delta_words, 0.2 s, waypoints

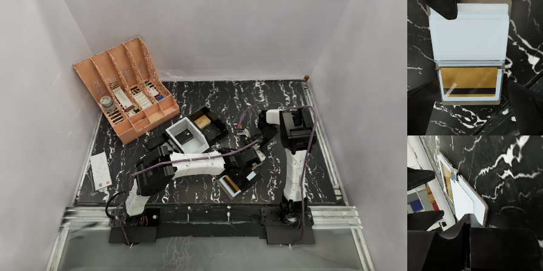R 178 940 412, -70 53 -48, 41 85 34, 0. L 128 912 334, 35 90 25, 60 -2 -80, 92. Camera 962, -2 86 51, 100 2 0

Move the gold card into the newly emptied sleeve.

R right 0 L right 5 down 9 away 8 tipnear 1 ccw 1 tipleft 1 open 1
